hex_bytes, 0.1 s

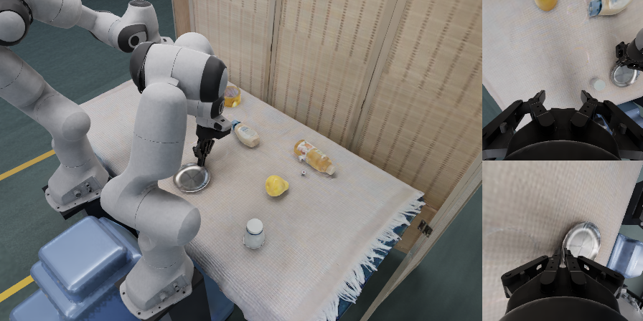R -154 1027 935, -19 91 -38, -42 -42 -80, 7. L -323 840 1147, 0 100 0, 40 0 -92, 78. Camera 1057, 0 74 67, 100 0 0

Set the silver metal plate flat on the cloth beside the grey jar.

7FC805803800800800FFE80080080080080080015B
